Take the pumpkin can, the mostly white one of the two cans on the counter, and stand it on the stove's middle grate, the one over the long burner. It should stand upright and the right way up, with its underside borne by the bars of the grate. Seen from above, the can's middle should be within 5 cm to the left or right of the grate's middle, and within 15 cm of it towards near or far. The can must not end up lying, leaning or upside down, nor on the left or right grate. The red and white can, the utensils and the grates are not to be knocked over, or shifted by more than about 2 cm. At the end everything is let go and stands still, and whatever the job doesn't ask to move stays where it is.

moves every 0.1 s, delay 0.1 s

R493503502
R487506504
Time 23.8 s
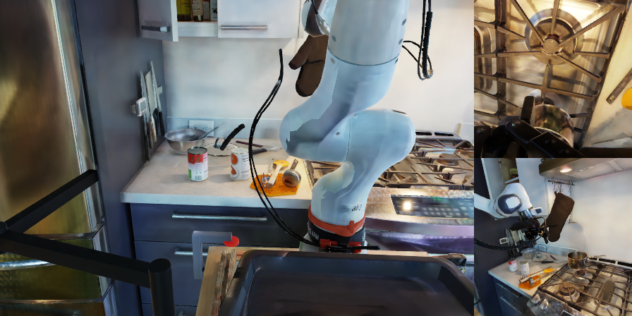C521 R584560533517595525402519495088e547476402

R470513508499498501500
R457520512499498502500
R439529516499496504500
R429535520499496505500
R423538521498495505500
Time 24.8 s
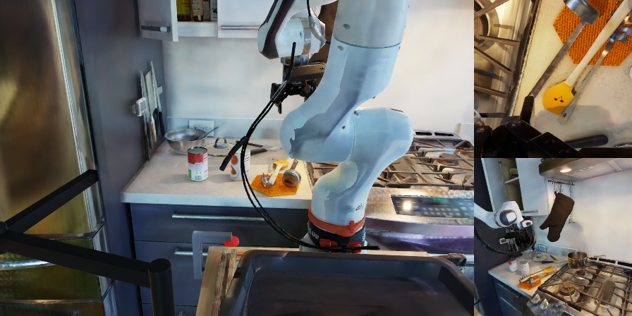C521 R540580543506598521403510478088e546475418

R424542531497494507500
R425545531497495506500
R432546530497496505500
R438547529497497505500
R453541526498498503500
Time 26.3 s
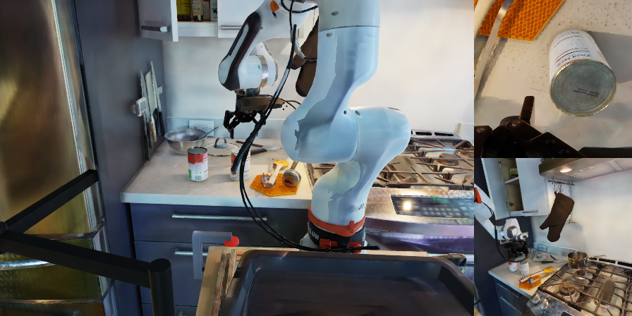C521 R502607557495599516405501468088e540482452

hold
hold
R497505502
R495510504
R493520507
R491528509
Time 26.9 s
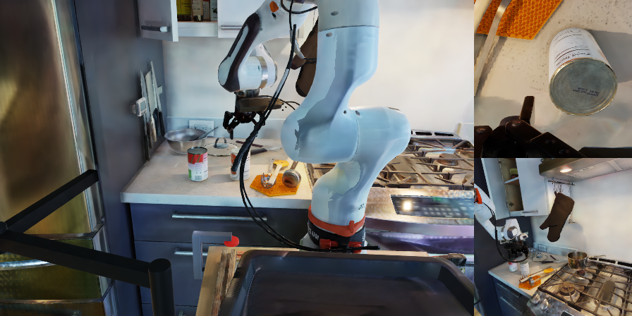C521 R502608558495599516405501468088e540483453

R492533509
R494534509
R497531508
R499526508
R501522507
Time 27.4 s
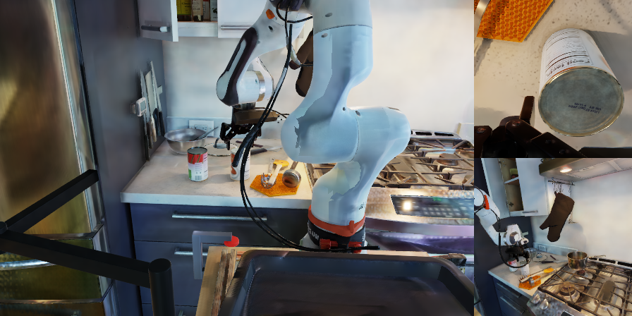C521 R499619560495599516405500468088e538488461

R501519507
R501517506
R501516506
R502514505
R502513505
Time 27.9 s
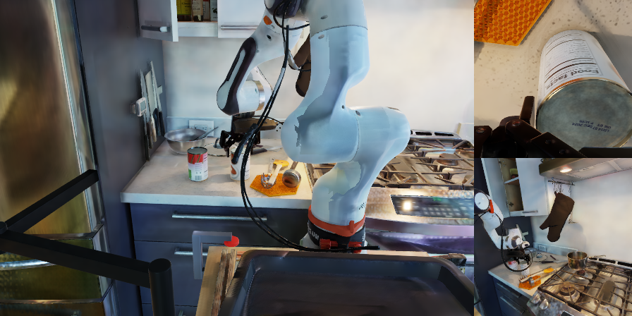C521 R498627561495599516405500468088e537491466

R502510504
R503507503
R503503503
R503501502
R503500502
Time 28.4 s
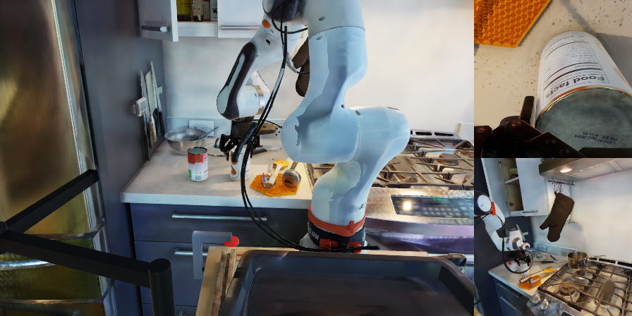C521 R498630562494599516405500468088e537493468

R503500501
R504499500501501500460
R504497499500501500460
R503498498500500500460
R502498497500500500460
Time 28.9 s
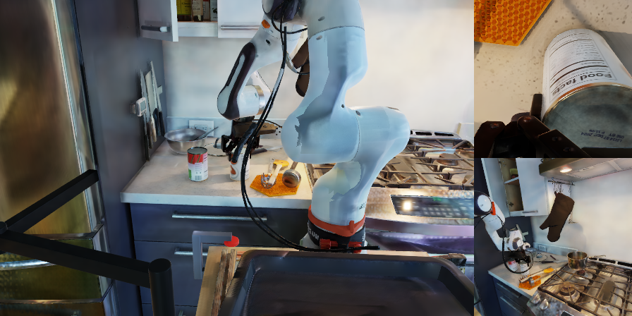C521 R498630563495598516405500468075e536493468

R502498497500500500460
R502498497500500500460
R502498497
R502498497
R502498497
R502498497
R502498497
R502498497
R502498497
R502498497
R501498497
R500498498
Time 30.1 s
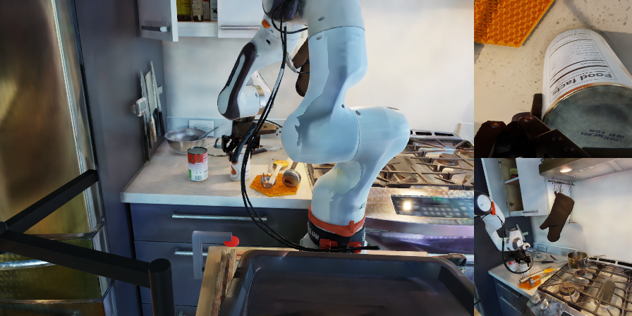C521 R499630562495598517405500468075e536493468

R499498499
R499498500
R499498500
R499498501
R499498501
R499498501
R499498501
R499498501
R499498501
R500498501
R500498501
hold
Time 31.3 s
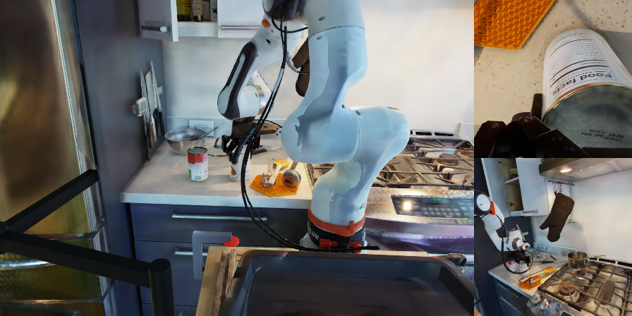C521 R499629562495598517405500468075e536493468

hold
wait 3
R501495500
R501489500
R504477500
R508466499
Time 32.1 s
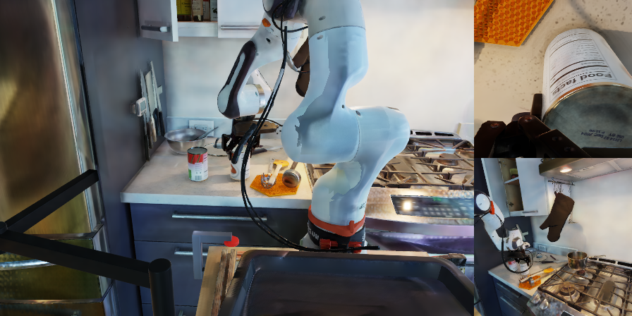C521 R499628562494598517405500468075e537492466

R519454498499502500490
R530446497499504500490
R550447495499508500490
R566450492500510500490
R580462490500513499490
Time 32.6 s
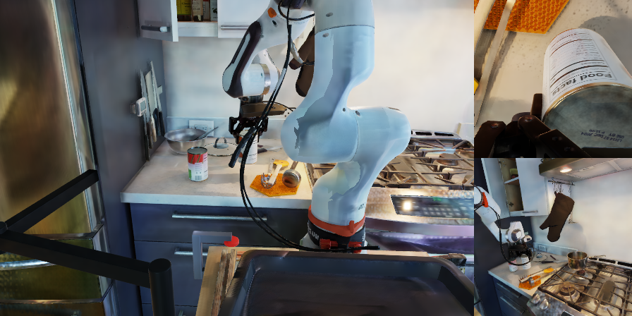C521 R508611563495598517404500473075e540485457

R588473489500514499490
R590483490499516499490
R590490491499517500490
R588493492499518500490
R588495493500518500490
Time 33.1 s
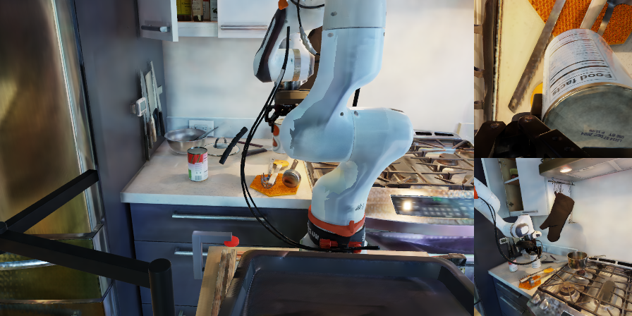C521 R541602561499598517400500493075e547480447

R587495494500519500490
R587496495500519500490
R587496496500519500490
R587497497500520500490
R588498500499520500490
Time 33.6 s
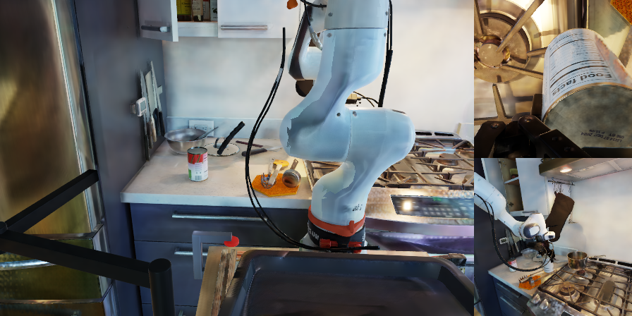C521 R575600557503598517402500518075e553479445

R589499503499520500490
R591501506499520500490
R592505509499520500490
R593508510499519500490
R594510510499518500490
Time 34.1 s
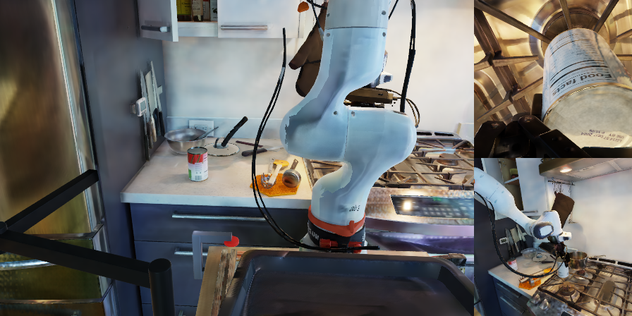C521 R608598553507598517409499542075e559481447

R595512511499517500490
R596513511498515499490
R591517511498513499490
R586520511498511499490
R574526512498507500490
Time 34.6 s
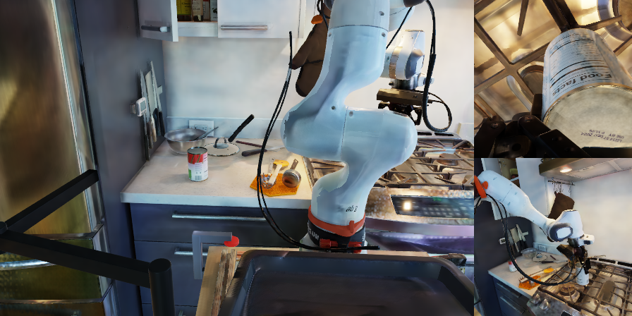C521 R641600552510598515420499560075e568487456

R565531512498505500490
R550535512498503500490
R539538511
R527536511
R520533511
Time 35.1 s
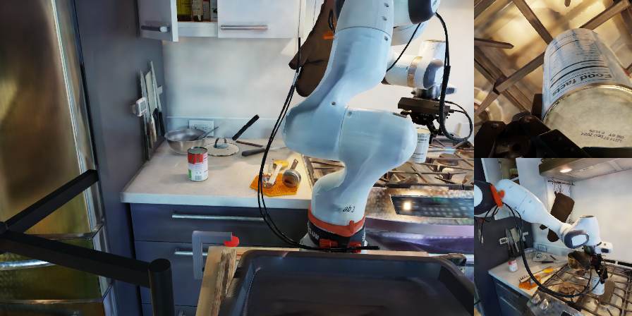C521 R660608551511599513424500565075e577495465

R515527510
R513523510
R512520509
R511517509
R511515508
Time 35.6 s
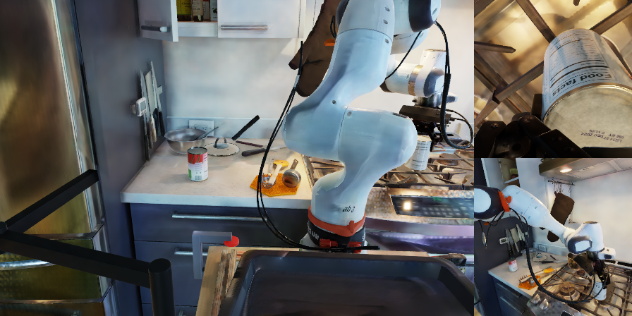C521 R661615552510599512424500565075e579499468

R511514508
R510513508
R510512508
R510511508
R510510508
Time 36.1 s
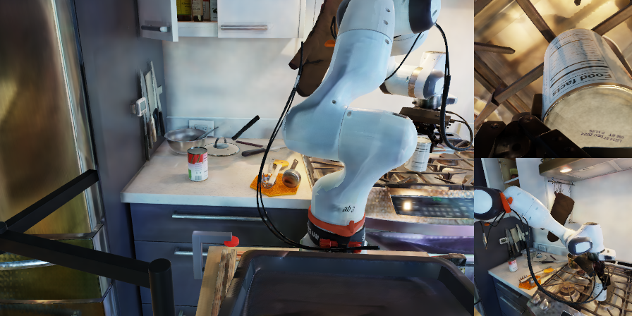C521 R662616552510599512424500565075e580500469

R510510508
R509510506
R507508504
R504504502
hold
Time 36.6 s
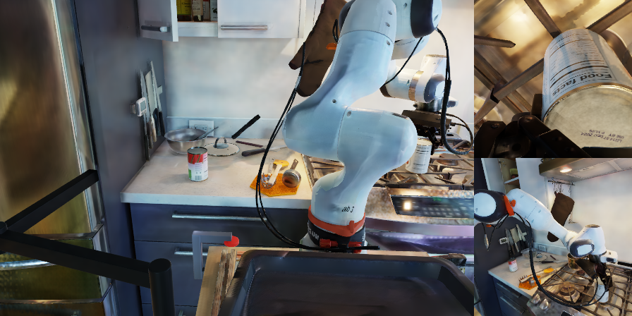C521 R664619554511599513424500565075e582502470

hold
R498500498
R498500498
R498500498
R498500498
R498500498
R498500498
R498500498
R498500498
R498500498
R498500498
R498500498
R498500498
R498500498
R498500498
R498500498
R498500498500500500514
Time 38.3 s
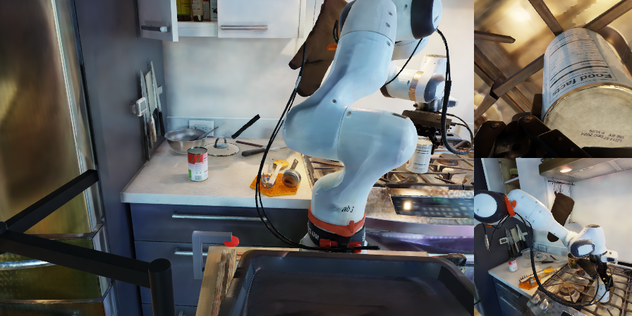C521 R665619554511598513424500565075e582503470

R498499498500500500514
R498499498500500500514
R498498498500500500507
R499495498
R499491497
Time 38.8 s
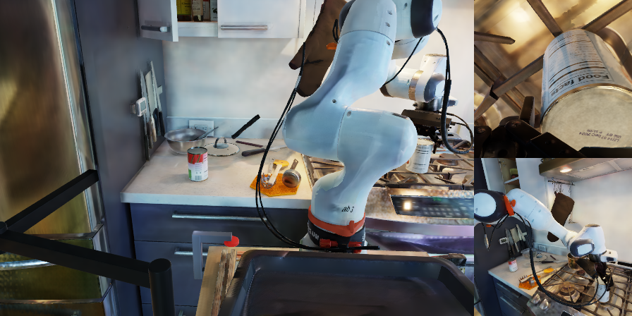C521 R664618554511598513423500564088e582502470

R498483496
R497476495
R495464493
R494454490
R493450489
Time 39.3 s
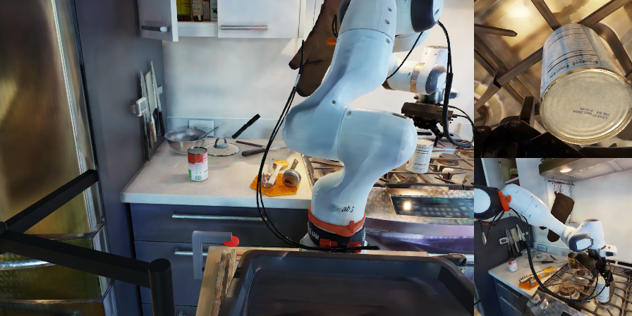C521 R663610554512598514423500563088e580498467

R493451488
R494462490
R495473491
R497487494
R499497496
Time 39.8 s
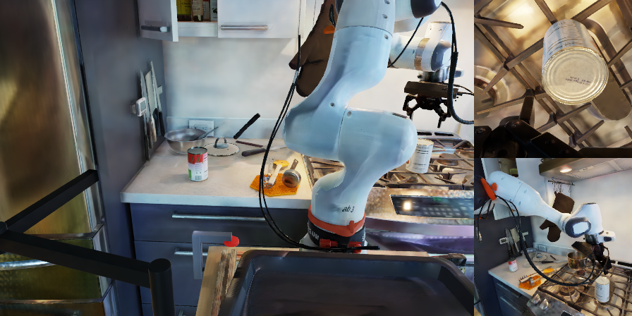C521 R661593551512598514422500563088e576491460

R500502497
R501503498
R502503499
R502502500
R502501501
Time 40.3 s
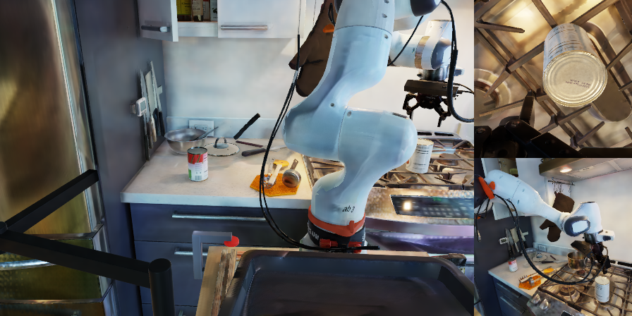C521 R661592550511598514423500564088e575491459

R502501501
R502501502
R502501502
R502501502
R502501502
R502501502
R502500502
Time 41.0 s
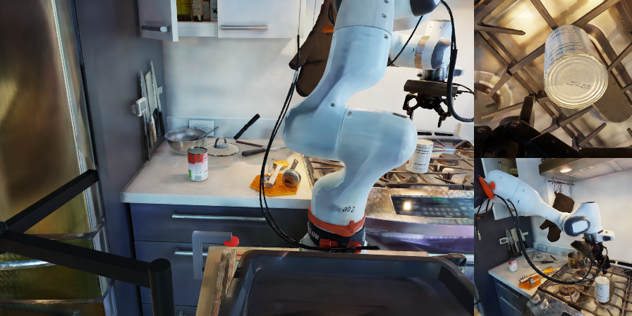C521 R661593550511599513424500565088e575491459

R502500502
R502500502
R502500501
R501500501
hold
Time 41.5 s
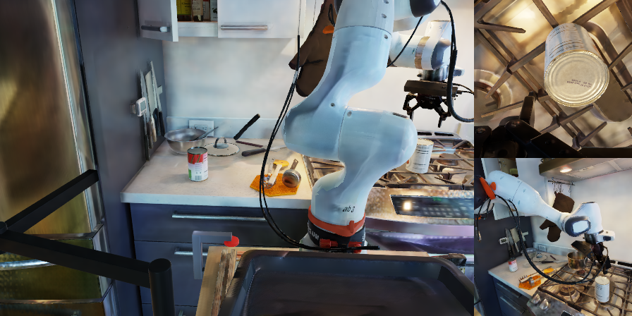C521 R661593550512598513424500565088e575491460

hold
hold
hold
hold
hold
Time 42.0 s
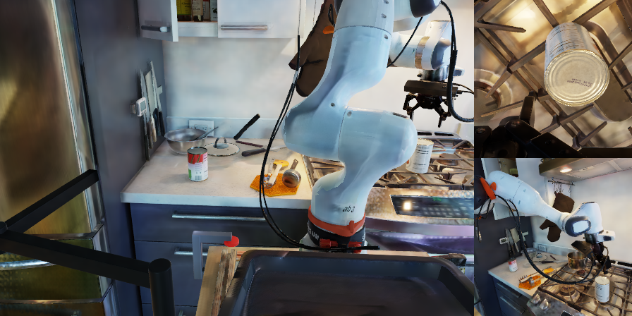C521 R661593551512598513424501565088e575491460

hold
hold
hold
hold
hold
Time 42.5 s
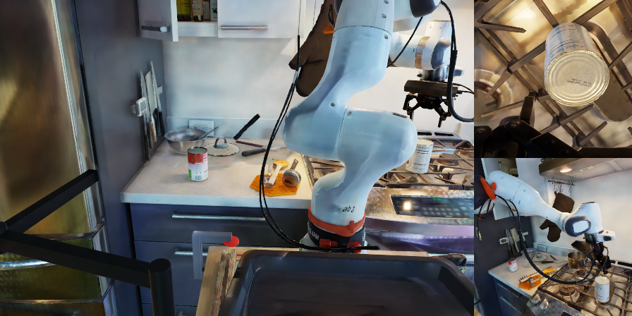C521 R661593551512598513424501565088e575491460

hold
hold
hold
hold
hold
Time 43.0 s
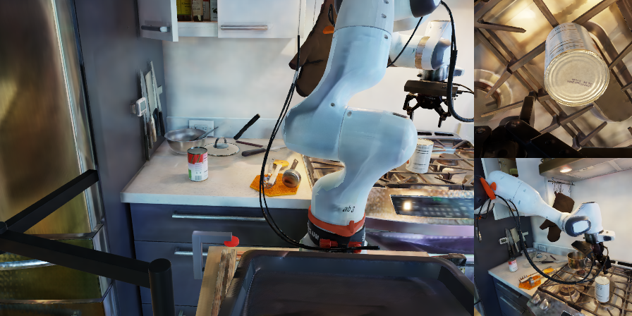C521 R661593551512598513424501565088e575491460

done
